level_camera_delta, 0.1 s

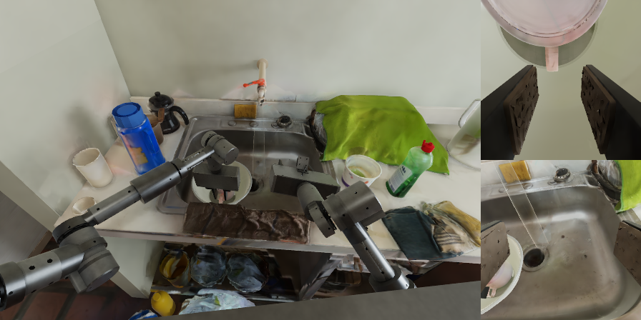R 151 489 453, 6 49 87, 98 13 -14, 75. L -80 708 515, 3 100 9, 99 -1 -17, 30. Base. Head -6 45. Camera 657, -1 71 70, 100 1 0

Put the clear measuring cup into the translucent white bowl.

R502499501500500499501 L497472495500500500507 B500500500
